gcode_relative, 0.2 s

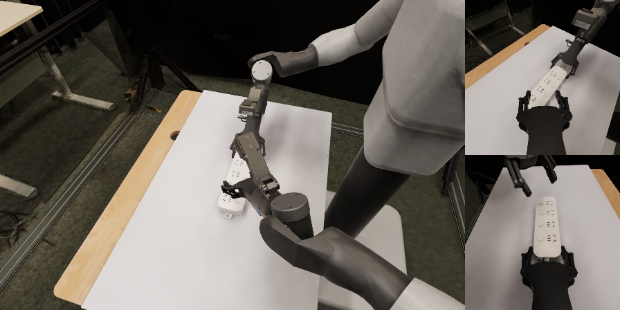R 350 8 44, -2 77 -64, 100 2 -1, 72. L 336 145 121, 51 -61 -61, -76 -65 1, 67. Camera 244 521 693, 18 -61 -77, -96 -28 0

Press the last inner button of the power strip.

T1 G91 G1 X0.2 Y-13.9 Z26.6 A0.0 B0.0 C-0.1 S72.4
T2 G91 G1 X0.3 Y12.1 Z23.2 A0.3 B0.2 C0.2 S72.4
